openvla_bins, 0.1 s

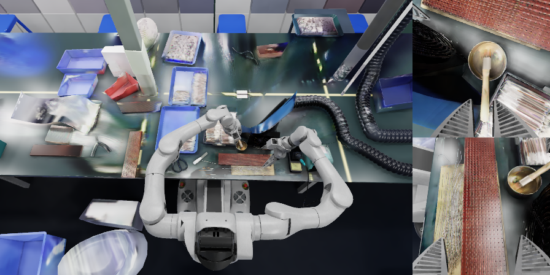R 348 120 1433, -41 41 81, 4 -88 47, 107. L 193 -21 1492, 31 27 91, -88 45 17, 28. Camera 1393, -2 -46 -89

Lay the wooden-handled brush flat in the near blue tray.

128 130 132 128 129 128 215 128 129 131 128 127 127 63
